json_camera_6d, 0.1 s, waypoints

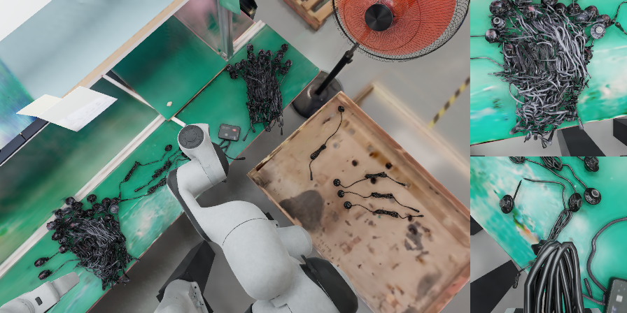R -119 -3 872, -1 18 98, -4 -98 17, 23. L -564 431 732, 0 11 99, 81 -59 7, 78. Camera 1246, 0 -16 -99
{"right": {"position": [-0.119, -0.003, 0.872], "rotation": [-0.999, 0.035, -0.018, -0.038, -0.984, 0.175], "gripper": 0.023}, "left": {"position": [-0.564, 0.431, 0.732], "rotation": [-0.593, -0.800, 0.089, 0.805, -0.589, 0.068], "gripper": 0.078}}

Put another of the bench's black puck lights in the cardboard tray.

{"right": {"position": [-0.082, -0.052, 0.874], "rotation": [-1.000, 0.024, -0.001, -0.024, -0.987, 0.159], "gripper": 0.013}, "left": {"position": [-0.564, 0.431, 0.733], "rotation": [-0.591, -0.801, 0.095, 0.807, -0.587, 0.068], "gripper": 0.078}}
